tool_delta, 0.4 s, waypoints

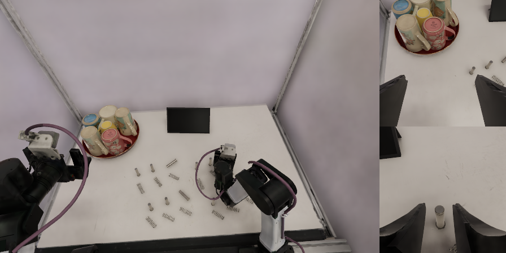R 138 793 520, 20 12 97, 98 1 -21, 36. L -374 515 334, 2 29 96, 100 4 -4, 87. Camera 859, -2 75 66, 100 3 0

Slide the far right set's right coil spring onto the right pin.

R522500497501498498499 L500500500500500500500
